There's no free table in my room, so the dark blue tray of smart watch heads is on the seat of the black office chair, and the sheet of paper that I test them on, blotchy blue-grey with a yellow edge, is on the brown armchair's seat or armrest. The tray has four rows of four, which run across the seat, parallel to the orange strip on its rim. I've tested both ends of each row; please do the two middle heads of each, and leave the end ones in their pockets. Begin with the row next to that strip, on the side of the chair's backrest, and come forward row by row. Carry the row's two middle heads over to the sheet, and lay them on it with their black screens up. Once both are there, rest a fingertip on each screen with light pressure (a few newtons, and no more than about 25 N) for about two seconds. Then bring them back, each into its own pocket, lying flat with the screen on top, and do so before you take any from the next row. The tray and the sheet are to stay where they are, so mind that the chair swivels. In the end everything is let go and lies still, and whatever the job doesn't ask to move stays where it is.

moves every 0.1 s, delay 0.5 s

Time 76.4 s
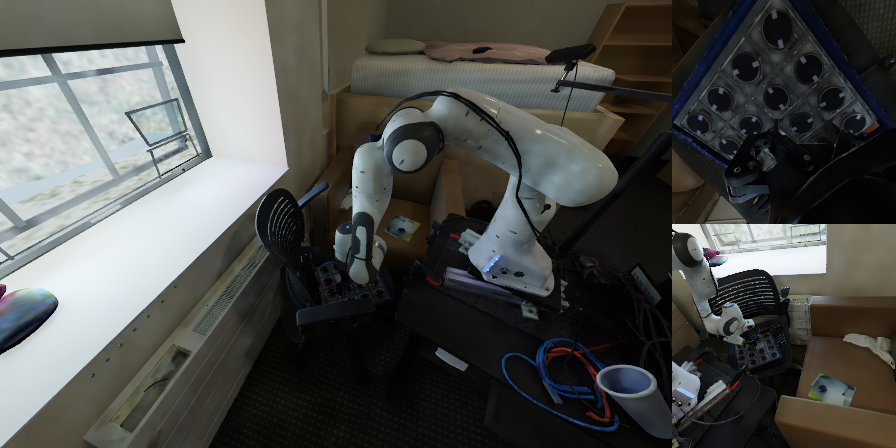C540 R510715404503600500453502412078e540547393

R500498499500500500481
R500494499500500500482
R500485500500500500482
R500477501
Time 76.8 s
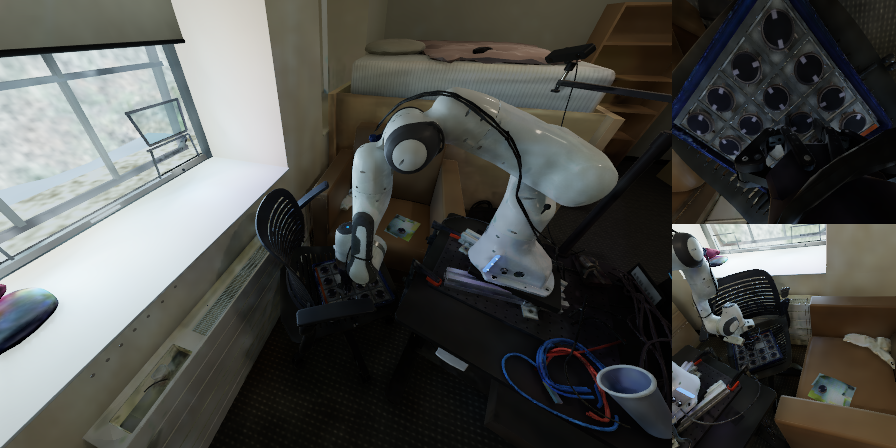C540 R510715404503600500453502412046e540547393

R507465512
R515456524
R531456546
R544460565
R554470578
